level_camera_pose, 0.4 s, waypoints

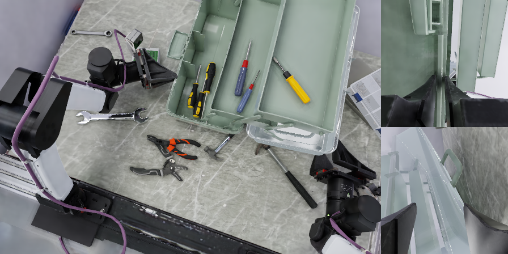R 385 662 87, 32 28 90, -19 95 -23, 61. L -46 656 293, 96 8 28, 8 -100 1, 12. Camera 763, 1 98 21, 100 -1 0
R596666272532528590481595477061 L489664323596508528508400501012

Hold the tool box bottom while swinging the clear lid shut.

R590643274528512595506599486076 L489666322596509526509400504000
